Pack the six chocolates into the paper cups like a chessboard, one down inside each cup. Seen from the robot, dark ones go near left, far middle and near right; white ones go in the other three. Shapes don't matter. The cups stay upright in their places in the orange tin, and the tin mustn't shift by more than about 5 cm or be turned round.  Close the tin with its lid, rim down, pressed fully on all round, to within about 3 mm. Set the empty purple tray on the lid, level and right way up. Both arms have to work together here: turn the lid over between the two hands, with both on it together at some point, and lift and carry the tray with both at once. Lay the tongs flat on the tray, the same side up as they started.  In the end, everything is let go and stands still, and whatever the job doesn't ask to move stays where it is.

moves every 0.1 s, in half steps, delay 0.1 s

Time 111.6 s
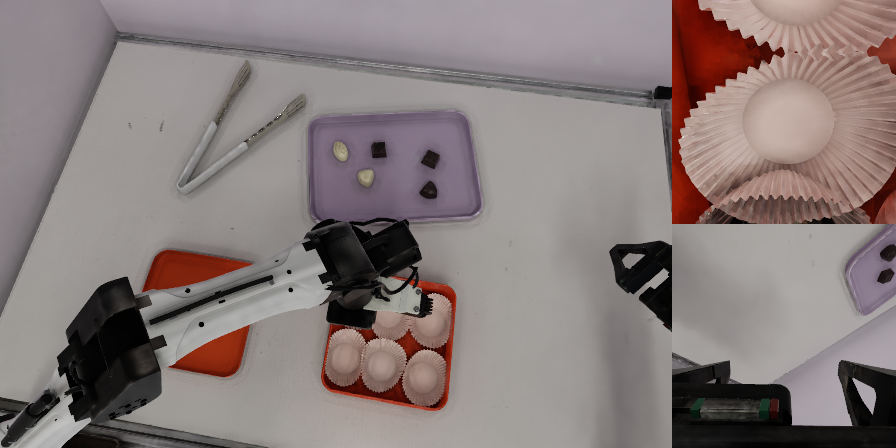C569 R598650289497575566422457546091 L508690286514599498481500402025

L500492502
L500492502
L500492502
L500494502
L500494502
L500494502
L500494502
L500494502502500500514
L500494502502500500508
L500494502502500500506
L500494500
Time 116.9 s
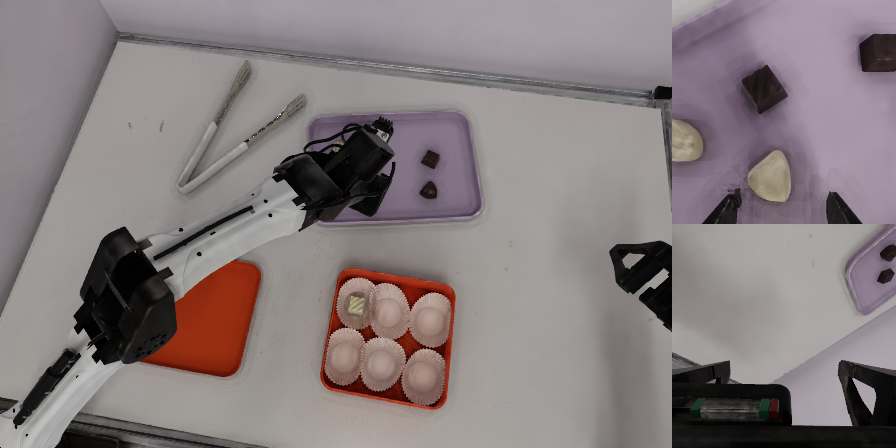C569 R598650289497575566422457546091 L513687341530581550586500449048

L496514519
L494508513
L491510511
L487512506496496503500
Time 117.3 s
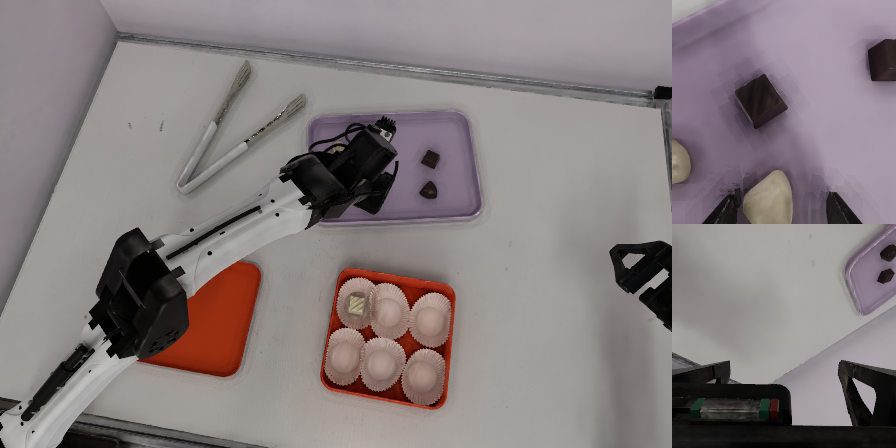C569 R598650289497575566422457546091 L514689344530580552586500449048

L486510504497496504500
L486508502496496503500
L486508502496496503500
L486508502496498503500
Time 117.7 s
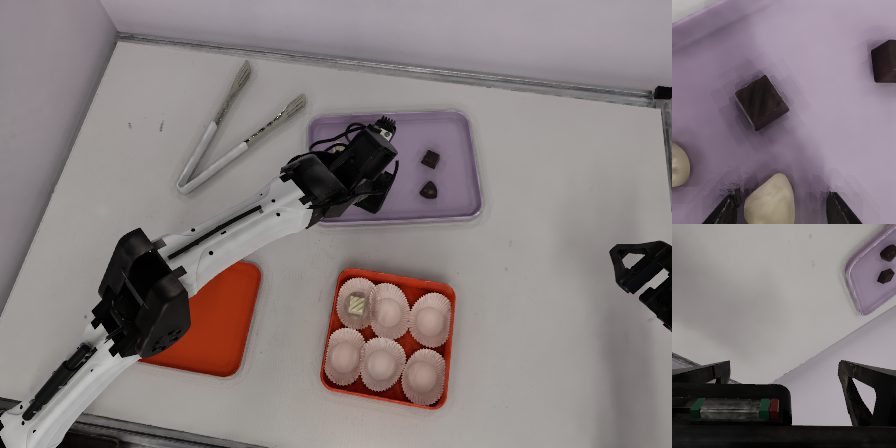C569 R598650289497575566422457546091 L514689344530580552586500450048

L486508502496498503500
L488508500
L490508497
L493508495
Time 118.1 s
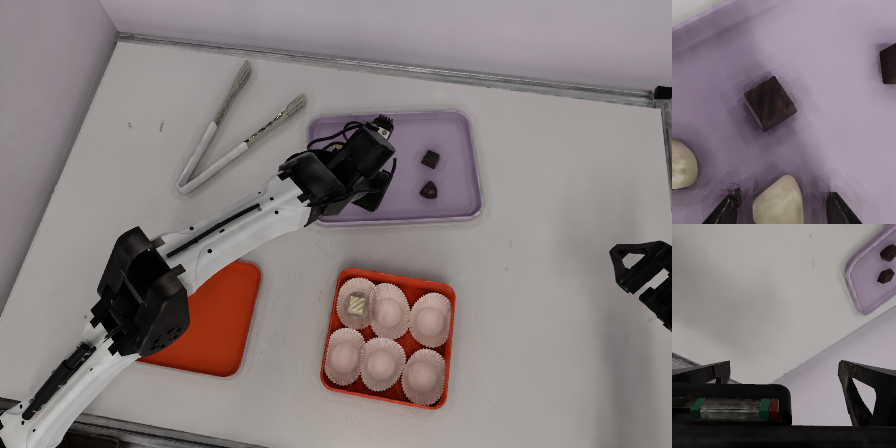C569 R598650289497575566422457546091 L513689345529581552587500451048

L497506494
L497506494
L499504494
L499504494
L499504494
L499504494
L497504494
L497504496
